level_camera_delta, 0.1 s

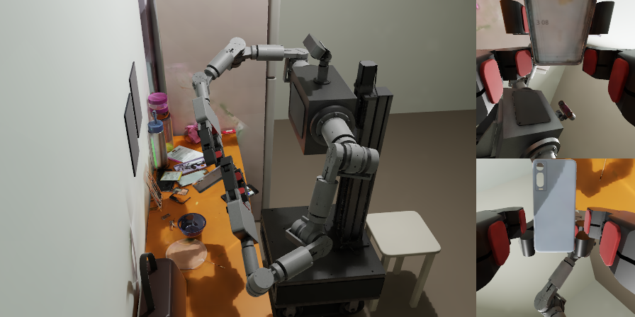R -78 951 1324, 19 41 -89, 31 84 45, 106. L -23 940 1322, -18 -44 88, -26 -85 -47, 63. Camera 1273, 0 56 83, 100 0 0

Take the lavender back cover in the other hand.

R501502496500500500500 L499502499500500500489
